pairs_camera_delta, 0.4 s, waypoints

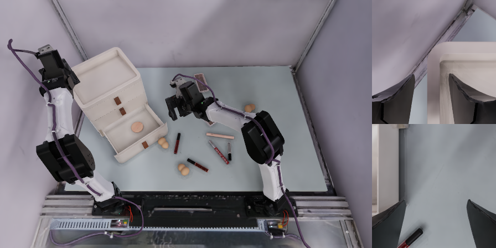R -38 -65 1032, -52 -15 84, 79 -45 40, 80. L -487 -169 904, -51 -32 80, 79 -54 29, 45. Camera 949, -2 -51 -86

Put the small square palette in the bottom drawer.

R: position x=+160 y=+6 z=+33 rotation rx=+4.0 ry=+5.4 rz=-3.2 grip=+1 | L: position x=+0 y=+0 z=+0 rotation rx=+0.0 ry=+0.1 rz=+0.0 grip=-1
